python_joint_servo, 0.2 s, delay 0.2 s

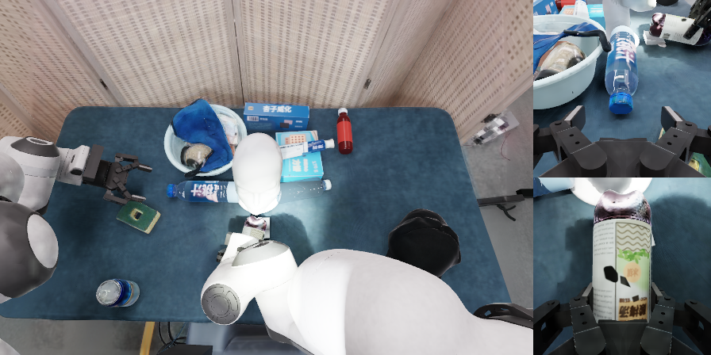R joints 8 16 29 -146 -84 156 81, 358 33 50, 39 -7 -92, -20 -98 -1, 54. L joints 15 40 16 -103 -56 96 105, 543 342 86, 0 -83 -56, -100 0 0, 85. Camera 237 -16 865, 40 1 -92, 4 -100 1
right.servo_j([0.138, 0.277, 0.508, -2.548, -1.458, 2.729, 1.410])
right.gripper.move(0.054)
left.servo_j([0.253, 0.695, 0.275, -1.802, -0.984, 1.673, 1.841])
left.gripper.move(0.085)

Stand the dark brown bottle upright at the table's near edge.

right.servo_j([0.003, 0.085, 0.610, -2.712, -0.823, 2.947, 0.910])
right.gripper.move(0.014)
